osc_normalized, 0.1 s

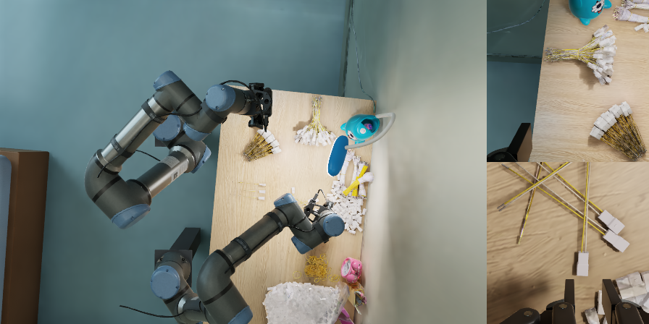R 624 -49 79, 0 1 -100, 45 90 1, 23. L 377 357 433, 49 -2 -87, -1 -100 1, 87. Camera 295 218 1995, 0 -3 -100, 100 1 0

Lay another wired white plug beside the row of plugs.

[0.003, 0.002, -0.018, 0.004, 0.012, -0.012, 0.49, 0.000, 0.000, 0.000, 0.000, 0.000, 0.000, -1.00]
